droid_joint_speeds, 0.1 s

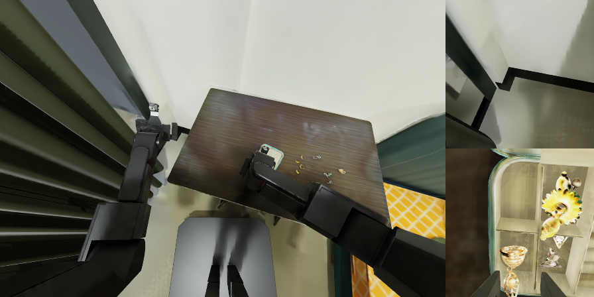R joints -18 15 61 -93 -38 -84 73, 409 -99 46, 3 -1 -100, -43 -90 -1, 27. L joints 6 -9 0 86 -1 0 -36, 605 280 132, 83 11 -55, 2 -99 -17, 99. Torso joints 13. Base. Camera 215 27 643, 48 -1 -88, 1 -100 2

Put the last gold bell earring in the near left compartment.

[-0.17, 0.13, 0.35, -0.28, 0.09, -0.42, 0.39, 0.74, 0.00, 0.00, 0.00, 0.00, 0.00, 0.00, 0.00, 0.01, 0.000, 0.000, 0.000, 0.00]
